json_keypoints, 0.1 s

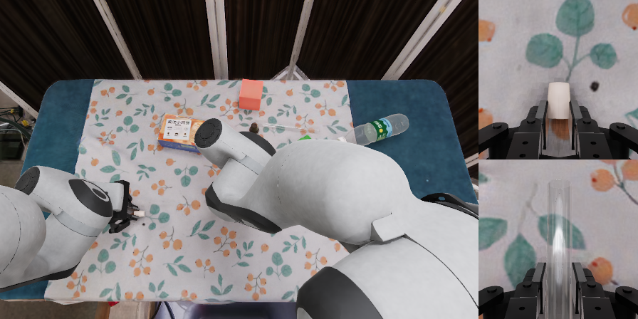R 499 -70 23, 1 -36 -93, -100 -2 0, 19. L 387 288 22, 2 -27 -96, -100 -8 0, 15. Camera 235 -23 852, 36 1 -93, 2 -100 0
{"right": {"points": [498.0, -27.0, 134.4, 518.2, -69.9, 22.5, 479.2, -70.8, 22.6]}, "left": {"points": [384.6, 320.8, 137.8, 369.5, 286.6, 22.4, 404.7, 289.3, 22.4]}}

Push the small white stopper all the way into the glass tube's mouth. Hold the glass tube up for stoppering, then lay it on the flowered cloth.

{"right": {"points": [498.9, -28.7, 149.4, 510.0, -70.6, 37.0, 489.5, -71.2, 37.1]}, "left": {"points": [384.0, 319.8, 145.3, 376.2, 286.3, 29.9, 396.5, 287.9, 29.9]}}
